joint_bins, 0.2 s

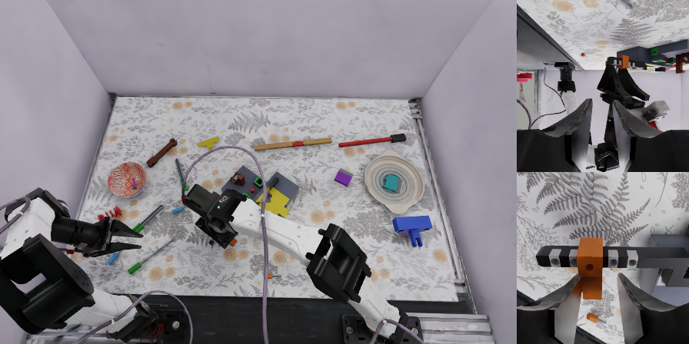R joints 60 130 111 -57 1 7, 230 101 60, 14 18 -97, 80 -60 1, 36. L joints 41 96 62 -85 29 -42, 187 332 131, 1 -64 -77, 100 2 0, 23. Camera -5 10 909, 46 2 -89, 2 -100 0

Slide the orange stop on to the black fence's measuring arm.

127 128 127 128 128 127 97 128 128 128 128 128 128 62
